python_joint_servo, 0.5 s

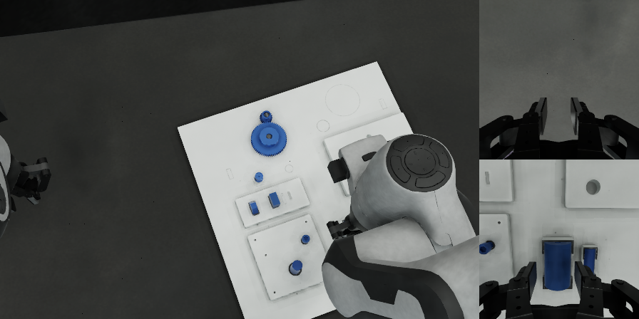R joints 6 -5 3 -169 0 164 -46, 324 -200 68, 0 -1 -100, 17 -98 1, 40. L joints 14 -10 -9 -148 -2 139 -48, 430 290 181, 0 0 -100, 18 -98 0, 26. Camera 157 26 1007, 31 -6 -95, -18 -98 0
right.servo_j([0.100, -0.095, 0.053, -2.951, -0.007, 2.855, -0.795])
right.gripper.move(0.040)
left.servo_j([0.249, -0.172, -0.159, -2.588, -0.040, 2.418, -0.842])
left.gripper.move(0.026)

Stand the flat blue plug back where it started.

right.servo_j([0.187, -0.018, 0.161, -2.791, 0.002, 2.783, -0.603])
